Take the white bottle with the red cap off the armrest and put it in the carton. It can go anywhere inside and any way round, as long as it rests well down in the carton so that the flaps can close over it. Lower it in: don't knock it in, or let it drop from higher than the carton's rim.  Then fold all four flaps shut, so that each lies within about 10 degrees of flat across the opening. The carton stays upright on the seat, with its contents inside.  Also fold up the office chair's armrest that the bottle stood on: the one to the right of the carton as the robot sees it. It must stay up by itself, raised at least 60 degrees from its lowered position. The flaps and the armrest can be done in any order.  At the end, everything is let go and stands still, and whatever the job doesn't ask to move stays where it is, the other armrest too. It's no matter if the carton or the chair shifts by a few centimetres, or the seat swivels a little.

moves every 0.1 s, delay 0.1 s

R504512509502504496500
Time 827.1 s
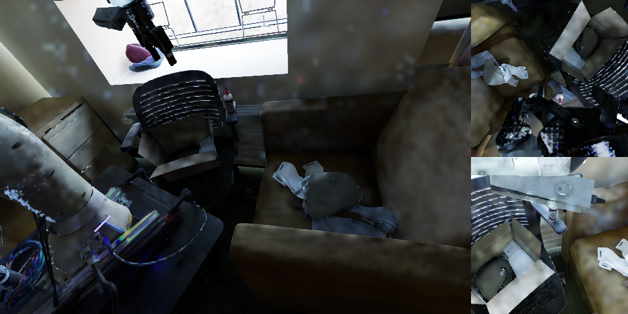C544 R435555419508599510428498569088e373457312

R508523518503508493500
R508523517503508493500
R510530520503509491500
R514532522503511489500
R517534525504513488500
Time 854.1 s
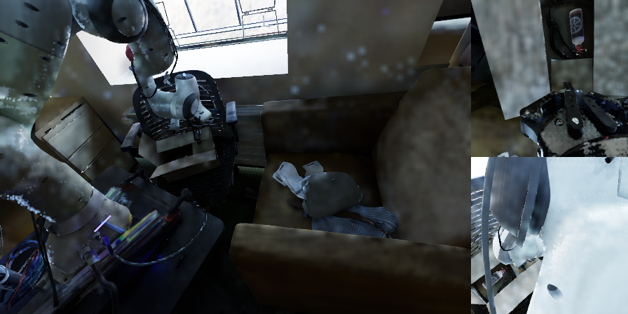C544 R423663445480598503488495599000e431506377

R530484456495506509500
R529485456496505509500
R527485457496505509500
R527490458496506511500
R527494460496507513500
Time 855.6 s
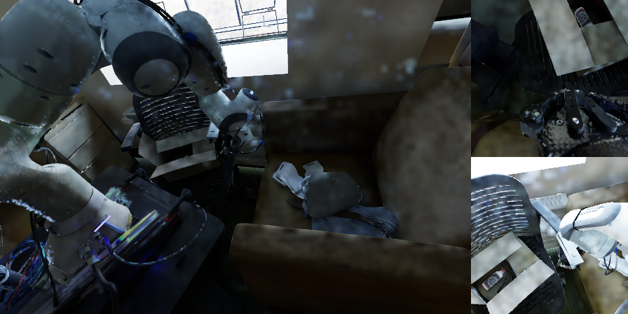C544 R449667422447585507510498599000e454519350

R501508497499502506500
R500507497499501506500
R498504498499500505500
R497502498499500503500
R496500498
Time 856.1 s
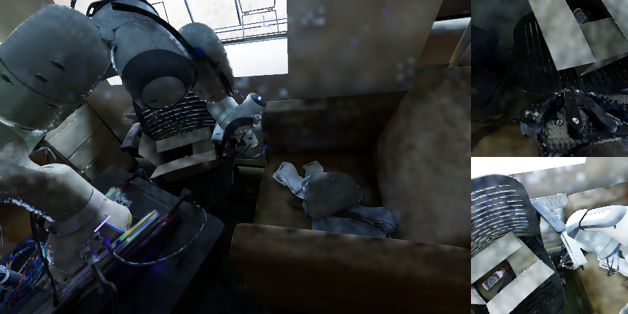C544 R451670422443582509513498599000e456523348

R495499497
R495499496
R496499496
R497499497
R498499498
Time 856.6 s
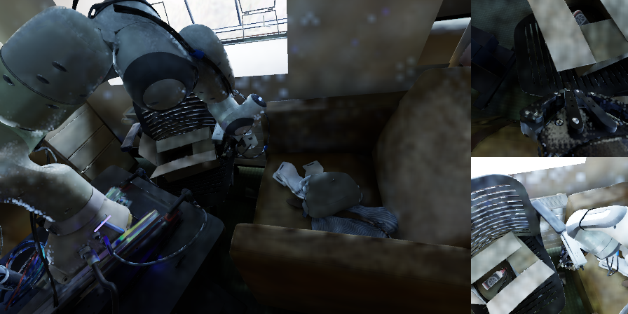C544 R450670422442581508512499599000e456524348

R499499498
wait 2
R490510500
R479519502
R473528503
R472534505
R478519507
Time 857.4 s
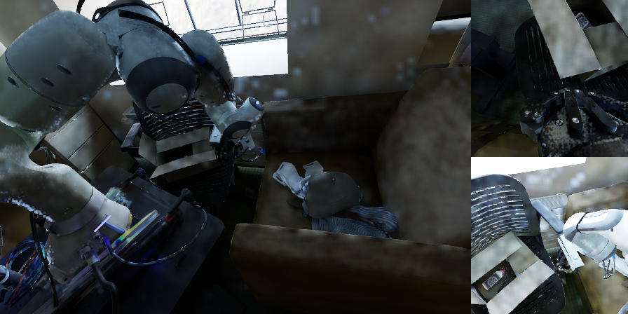C544 R444674422440579508512499599000e456526349

R485501508
R493482513499500497500
R497468518499500497500
R496461522499500494500
R492457524500500492500
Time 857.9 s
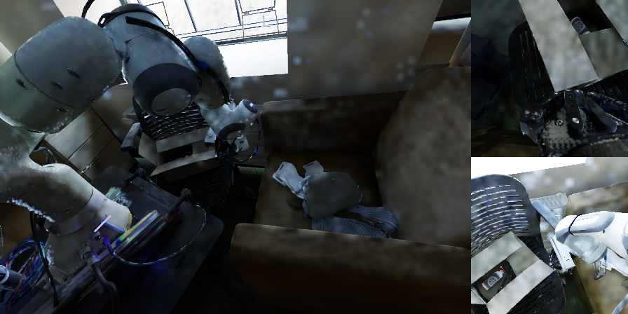C544 R440672428440579510513498599000e455526352

R489458524502500487500
R488462523504500483500
R486463520503498479500
R484462517502496477500
R477467516500494476500
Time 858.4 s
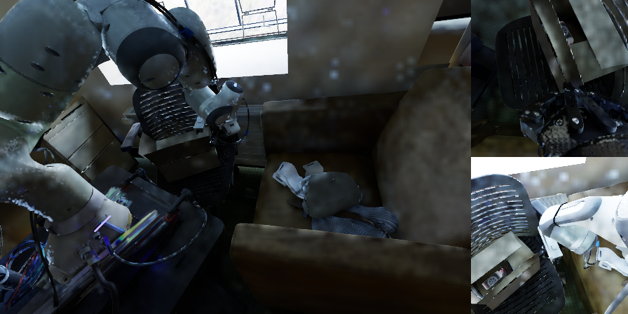C544 R437660439451586515513490599000e450515356

R473473516498492475500
R478480511497493479500
R476492512497493482500
R476501513498494483500
R474509516499494483500e448490543
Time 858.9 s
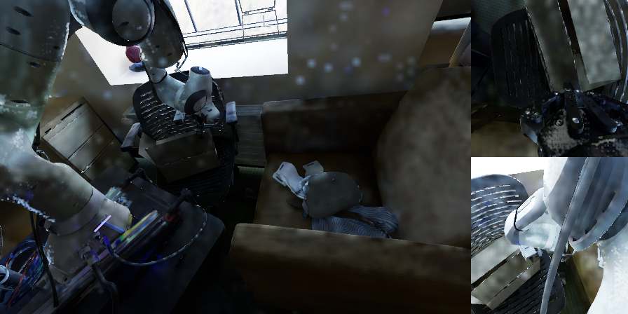C544 R424654447470595509503492600000e435503370

R482508512500496487500e459493533
R482512515500496488500
R484516518501496489500
R485520522501496489500
R483529525501497491500
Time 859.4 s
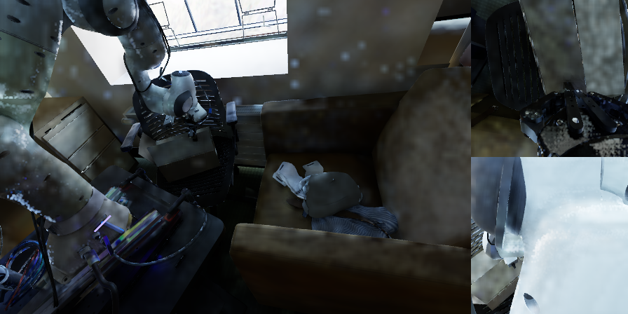C544 R415661451482598505497494600000e422504383

R481538527502498494500
R487534523503499496500
R495531518503499497500
R502526512503500497500
R505519510503500497500
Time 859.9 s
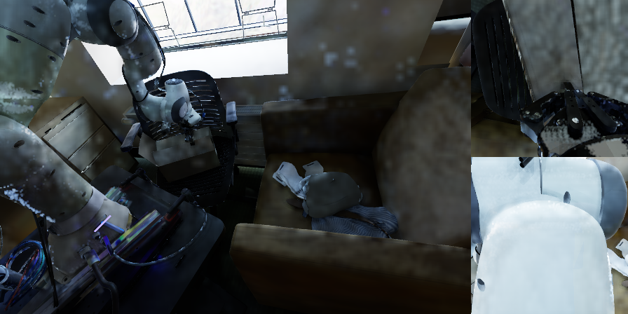C544 R408670455485599504495495600000e415511390

R505515510503499497500
R504509510503499497500
R504508510503499497500
R490496505503499497500
R477484499503499497500
R461469493503499497500
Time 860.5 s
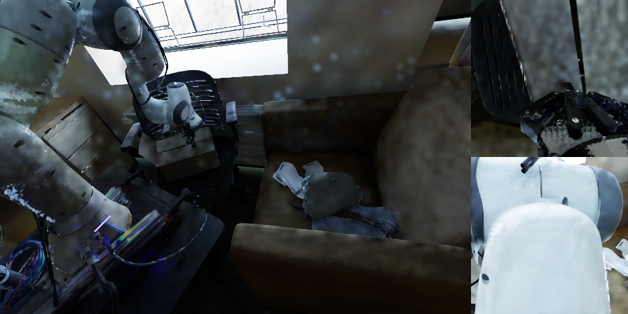C544 R408673455485599504496495600000e415513391

R449456486502498497500
R446444480501498497500
R448437476501499497500
R451436472502500497500
R452438468502500497500
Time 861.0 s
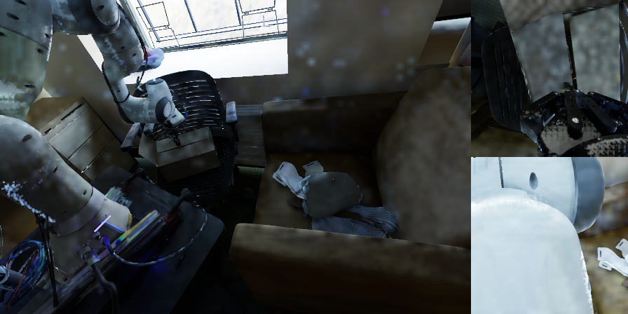C544 R390662451485599504495495600000e405502390

R452441465502500497500
R452444464502500497500
R457451469506496497500
R464459474508492497500
R474469481509492497500
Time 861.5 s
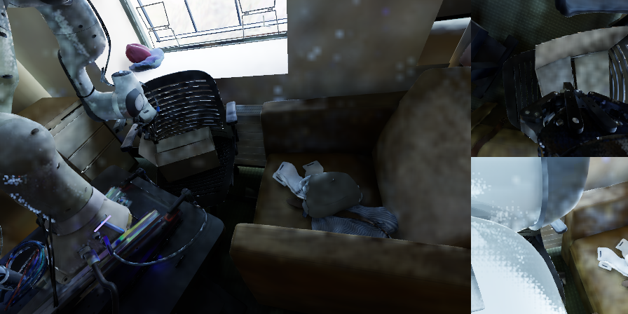C544 R371645440486599505492494599000e393486383

R480477486511488497500
R484483490514485497500
R490486494512486497500
R491488495512485497500
R491487497511485497500
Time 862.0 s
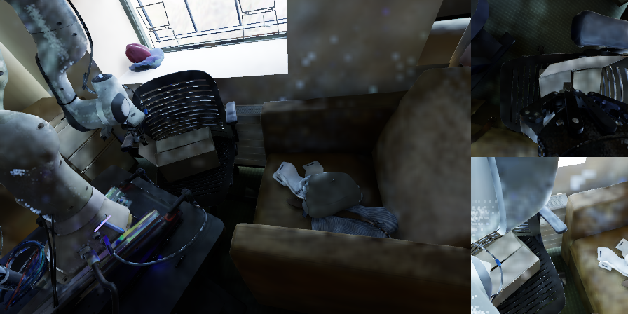C544 R363641435487598514479484596000e386481380

R491486499511485497500
R491487499510487497500
R491487499509488498500
R491487498509488498500
R490488498510487498500
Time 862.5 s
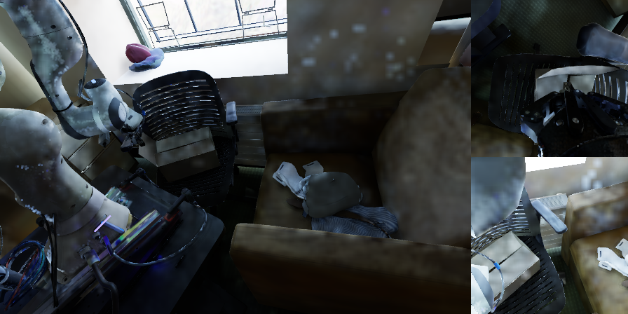C544 R360640434487597521466475591000e382481381

R491488498509488498500
R493490499507491498500
R495491500505493499500
R497491502504495499500
R498491503504495500500
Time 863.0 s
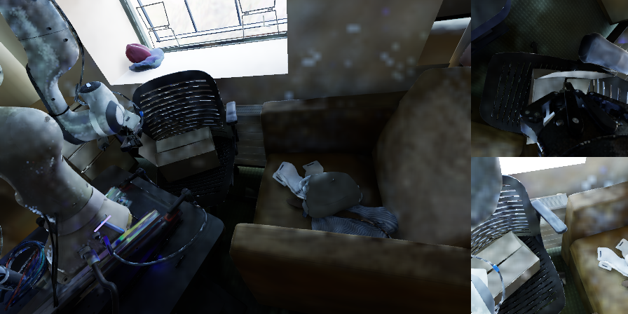C544 R358640432487596525460472587000e379481381

R498491503504496500500
R498492502503497500500
R499494500502498499500
R498495499
R499495499
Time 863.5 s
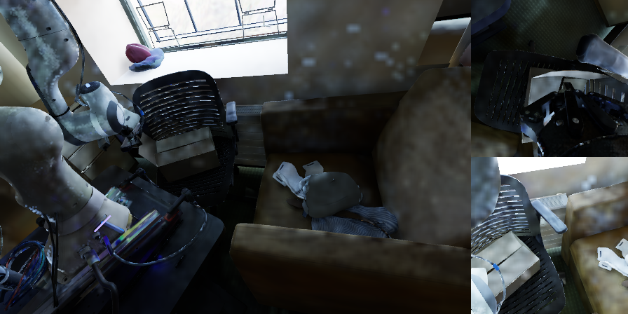C544 R358638433486595527457469585000e379481381

R500496500
R501498500
hold
hold
hold
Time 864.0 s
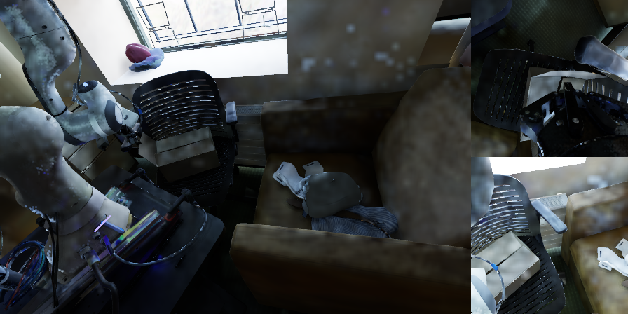C544 R357637433486595528456469584000e376480379

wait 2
R487504494
R474507488
R469508486
R469520488
R475533491
R486533495
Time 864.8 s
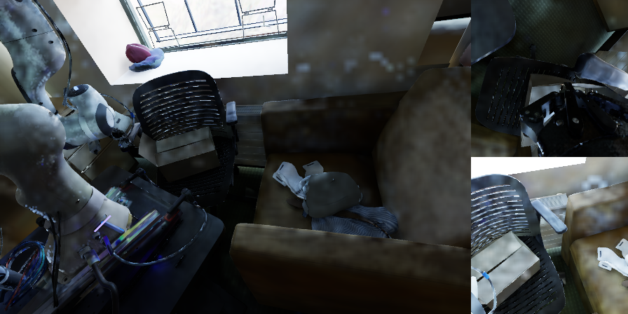C544 R349638429486595527455470584000e371481380

R497542502
R505548509
R519536519
R529523525
R527512524
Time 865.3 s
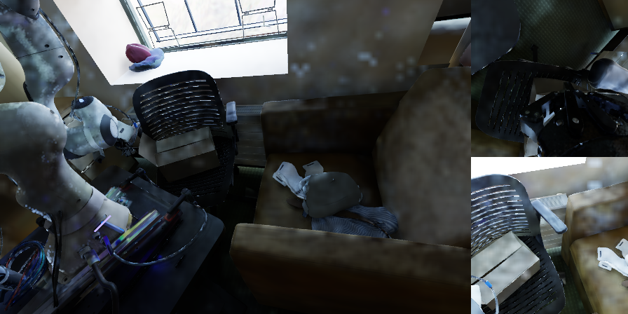C544 R351649429488596526457471585000e370489386

R531506526
R534506527501498501500
R534507526e543509508
R536513528496494499500e541510507
R534518529493490497500
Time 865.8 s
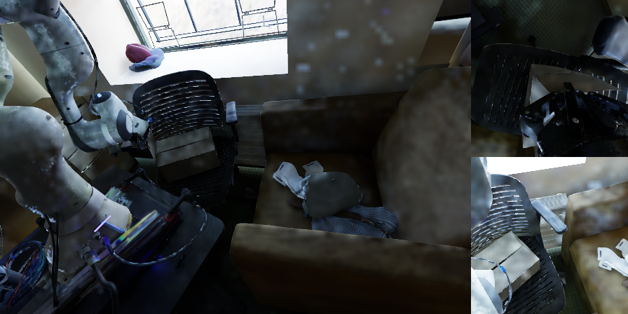C544 R364649437488595527456470585000e380491388

R525518526493491497500
R519521524491489494500
R510525519488485492500
R508531518485482491500
R509535520485481491500
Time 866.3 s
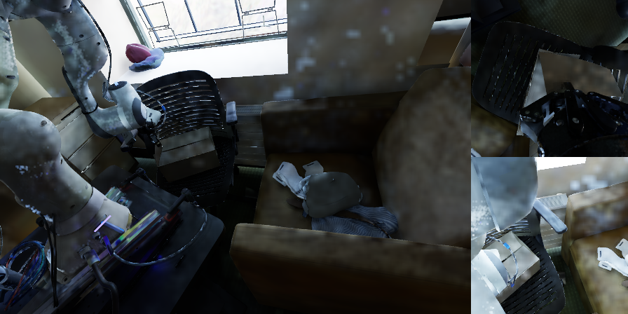C544 R374653442494599511442488581000e387492389

R511539522489485493500e501535521
R511540521493490497500e503538522
R510540517496494499500
R508537513497496500500
R506532511498498500500
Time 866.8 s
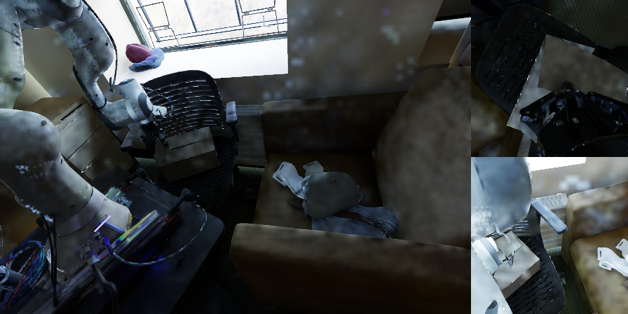C544 R379660447500600501432499574000e387497392

R503528509
R500525507
R499524504
R498522503
R498523503
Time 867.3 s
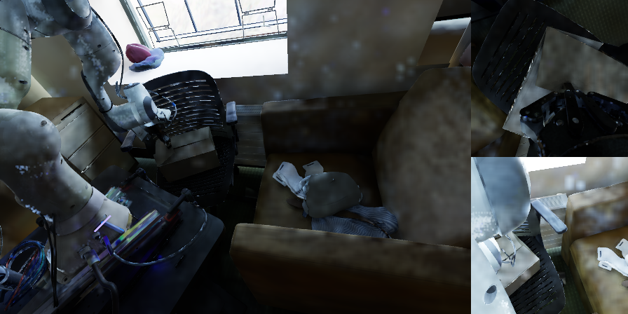C544 R380665449501600500432500573000e388502395

R498523503
R498521504
R497519504
R497517504
R497516504
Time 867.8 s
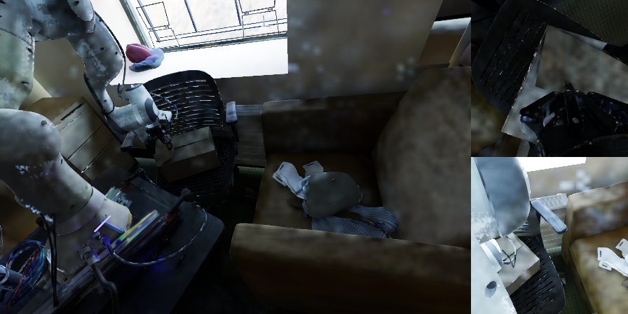C544 R380667449501600500432501573000e388504396

R497515504
R497515503
R497514503
R498510503
R499506503
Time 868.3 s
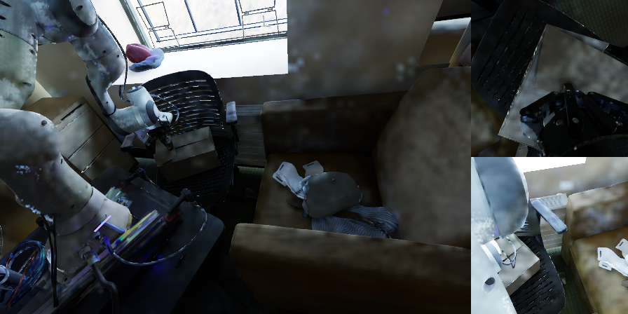C544 R380670449500600499431501573000e388506396

R499504502
R499504502
R510487501
R521469500
R536452499502497500514
R548436496502495499505
R557430488504489498515
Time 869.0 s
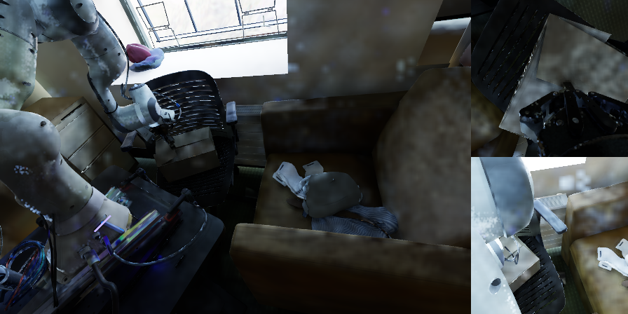C544 R387664453501600502430499571013e391502394

R540443482502491499500
R540446478503487498511
R541451478504483497515
R549450480506478496513
R550453482508479496525
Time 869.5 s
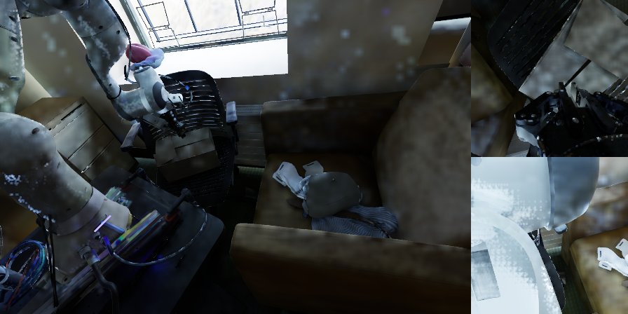C544 R406648451504600508418499557029e400490385

R548456482508481496513
R541459482507482497512
R537463483507483497513
R536465485507483497512
R538466485507483497511
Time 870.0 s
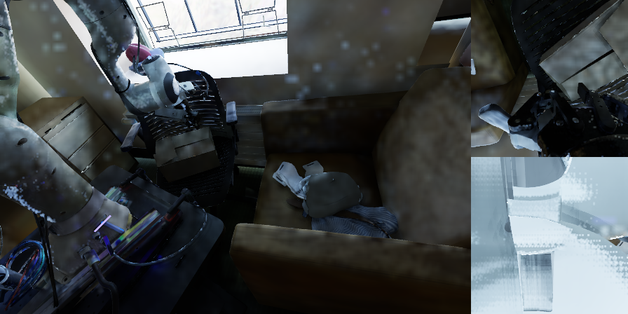C544 R424639449506598518408498539049e409484376

R526473486505488498500
R527474486506488499511
R529475487506487499511
R534474487507485498510
R528478487506488498500
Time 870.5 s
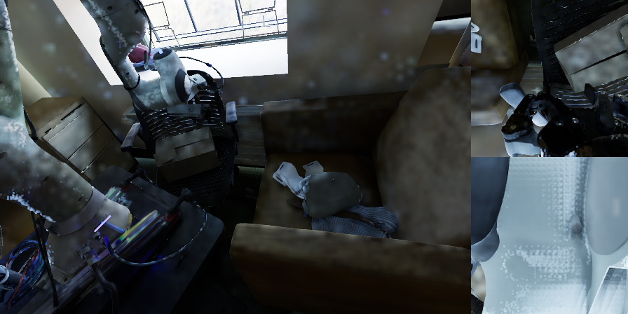C544 R439632447504596527402498522066e421483365

R531480488507489498511
R531483490507488499511
R535485492508486499509
R528489493507489500500
R532495495506489500509
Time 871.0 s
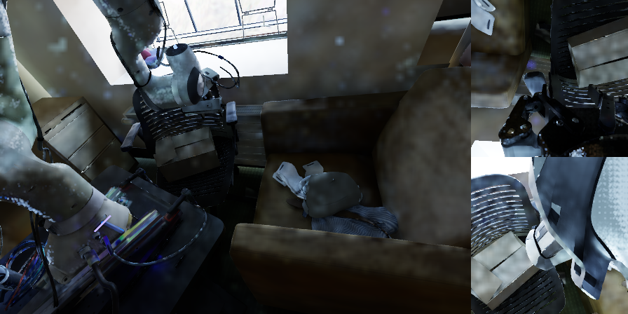C544 R451627444502594534400499509077e431483354

R534499499506488500509
R538500502507486500509
R533512509507489500500
R525525515506491500500
R513530518504494500500
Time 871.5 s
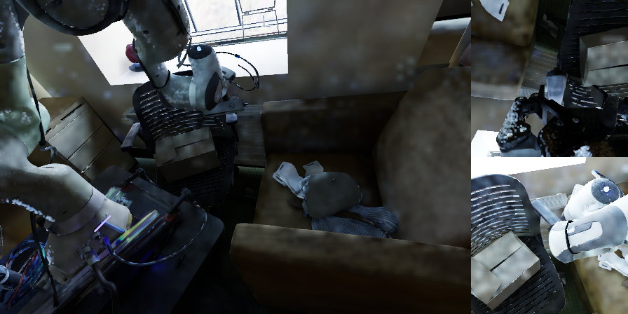C544 R466629443498591542400500495086e445493342

R502532522502495501500
R499528521501497500500
R500523518e504522520
R501518514
R502510511
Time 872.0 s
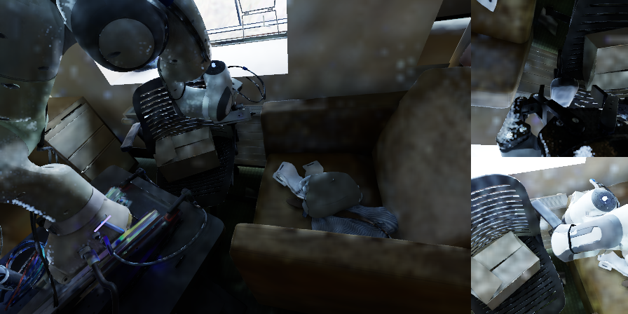C544 R466641449495590543400498492086e450505346

R502506509
R502503507
R502503506
R501503506
R501503506
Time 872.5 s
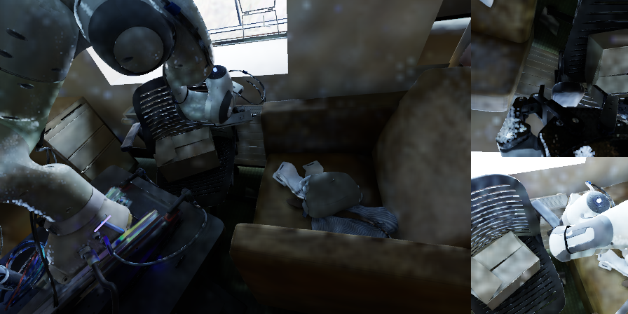C544 R466646452495591542400499491086e451509350

R501503507
R501501506
R501498505
R501496504
R501494502
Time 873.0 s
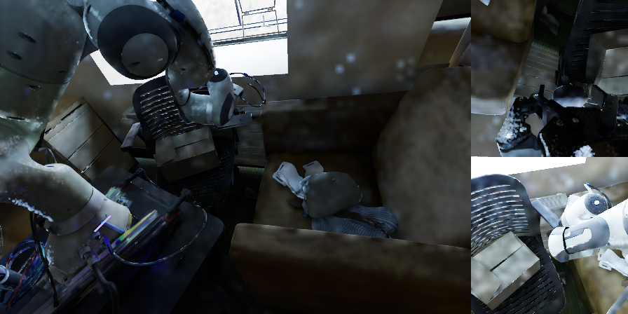C544 R466648453495591542400499491086e451511352

R501494502
R500494501
R500495500
R500496499
R499496499
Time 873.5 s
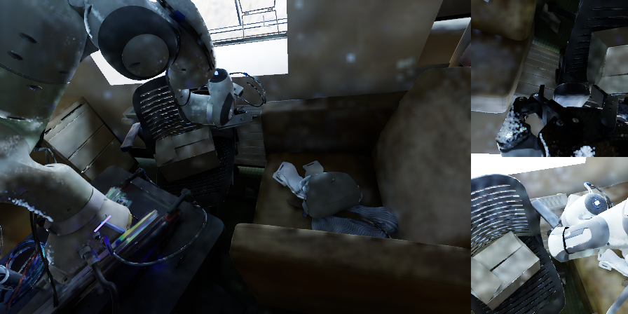C544 R467648454496590544400499491086e451511352

R499497498
R499497498
R499497498
R500497498
R500497498
R500498498
R499499497
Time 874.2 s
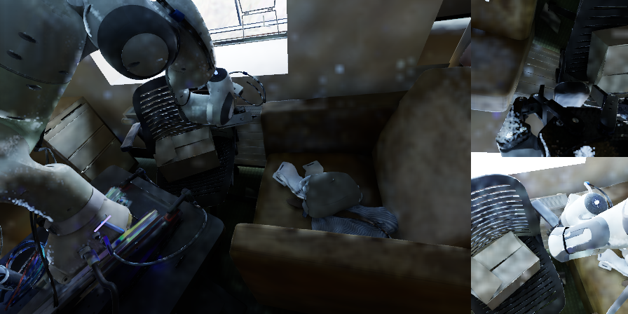C544 R467647454496590544400500491086e451511352

R499500497
R498500497
R498500497
R499500498
hold
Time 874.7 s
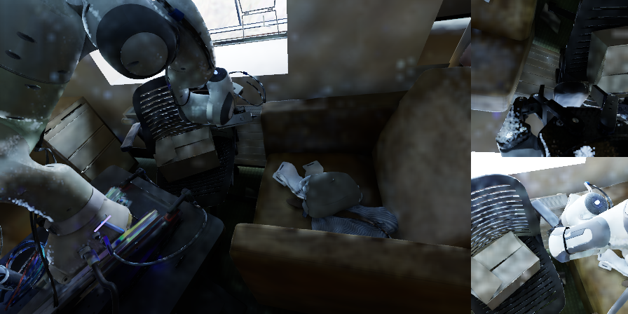C544 R467647454496590544400500492086e451511352

hold
hold
hold
R500500500500500500486
R500500500500500500486
R500500500500500500478
